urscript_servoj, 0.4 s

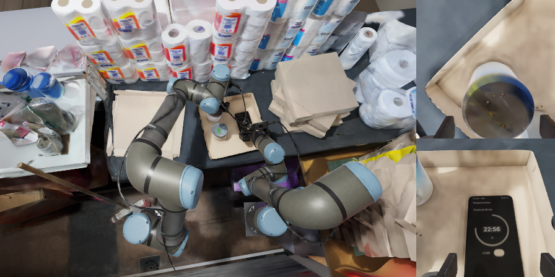R joints -64 -96 -155 19 81 12, 452 -255 246, 63 12 -77, 18 -98 0, 88. L joints -111 -119 -84 -72 92 9, 558 -69 285, -6 4 -100, -50 -87 0, 88. Camera 78 3 1381, 28 -3 -96, -5 -100 2
servoj([-1.1168, -1.6815, -2.6981, 0.3248, 1.4191, 0.2101]) # right
rq_move(0) # right
servoj([-1.9331, -2.0759, -1.4620, -1.2624, 1.5987, 0.1540]) # left
rq_move(0) # left

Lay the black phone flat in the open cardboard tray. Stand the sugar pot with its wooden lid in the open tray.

servoj([-1.1697, -1.2336, -2.6897, -0.1254, 1.4528, 0.1674]) # right
servoj([-1.8737, -1.9352, -1.5017, -1.3573, 1.6039, 0.2128]) # left
